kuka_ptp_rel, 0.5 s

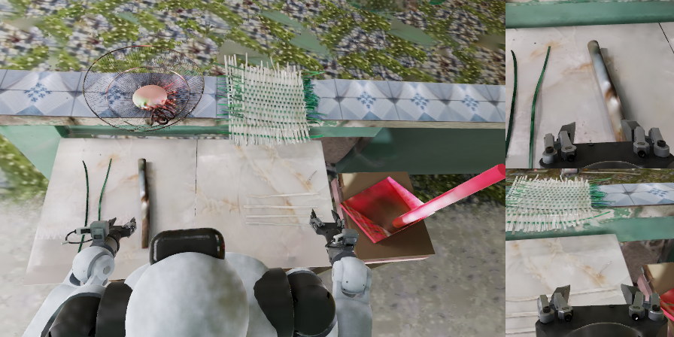R joints -119 76 74 137 38 -36 -15, 293 -419 216, 82 -9 -57, -12 -99 -1, 71. L joints 103 -50 -35 -135 -55 41 -32, 343 278 125, 67 -3 -74, -4 -100 1, 63. Camera -27 -30 1217, 44 -14 -89, -10 -99 10

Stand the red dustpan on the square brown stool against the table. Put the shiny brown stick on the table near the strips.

R: PTP_REL {A1 3.67, A2 0.37, A3 0.22, A4 0.18, A5 7.64, A6 -3.64, A7 15.72}
R: GRIP(69.9)
L: PTP_REL {A1 -23.76, A2 -0.85, A3 22.92, A4 8.00, A5 -18.43, A6 -0.36, A7 -28.05}
L: GRIP(61.5)
